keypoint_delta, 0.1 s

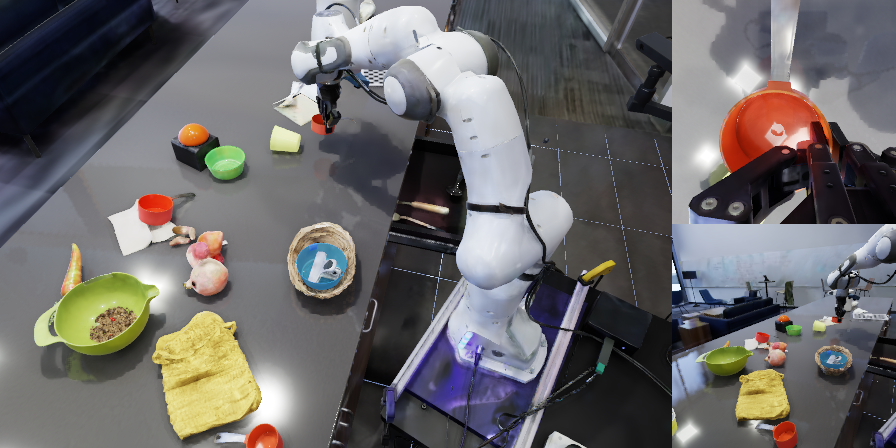R -23 832 1164, -1 100 0, 41 0 -91, 4. Camera 928, 0 73 68, 100 0 0

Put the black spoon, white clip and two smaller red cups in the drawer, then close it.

R499470501503500496499500504
